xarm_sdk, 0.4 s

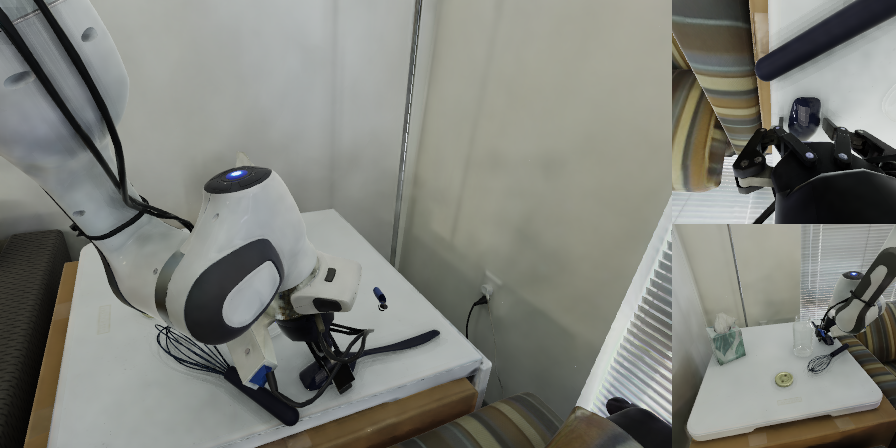R 711 -122 7, 32 -18 -93, 49 87 1, 71. Camera 310 -354 477, 77 46 -44, 54 -84 6
arm.set_servo_cartesian([711.5, -122.4, 7.5, 179.7, 21.7, 150.2])
arm.set_gripper_position(690)

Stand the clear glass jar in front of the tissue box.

arm.set_servo_cartesian([710.6, -118.7, 64.5, 180.0, 21.2, 151.4])
arm.set_gripper_position(850)
